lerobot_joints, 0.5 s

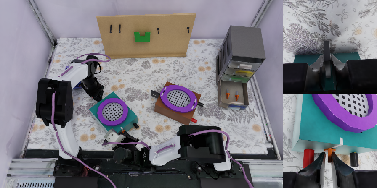R joints 88 114 52 26 52 0, 145 109 50, 80 47 -36, 59 -65 47, 11. L joints -7 110 75 -53 -3 -50, 331 248 45, 6 5 -100, 67 -74 0, 10. Camera -173 12 972, 50 2 -87, 1 -100 -2
{"right_j1.pos": 88.2, "right_j2.pos": 114.2, "right_j3.pos": 51.9, "right_j4.pos": 25.6, "right_j5.pos": 52.5, "right_j6.pos": -0.3, "right_grip.pos": 13, "left_j1.pos": -7.5, "left_j2.pos": 109.7, "left_j3.pos": 75.4, "left_j4.pos": -52.8, "left_j5.pos": -3.2, "left_j6.pos": -49.7, "left_grip.pos": 11}

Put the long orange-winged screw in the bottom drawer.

{"right_j1.pos": 82.3, "right_j2.pos": 106.6, "right_j3.pos": 42.2, "right_j4.pos": 33.4, "right_j5.pos": 36.7, "right_j6.pos": 17.7, "right_grip.pos": 12, "left_j1.pos": -7.5, "left_j2.pos": 109.7, "left_j3.pos": 75.4, "left_j4.pos": -52.8, "left_j5.pos": -3.2, "left_j6.pos": -49.7, "left_grip.pos": 0}
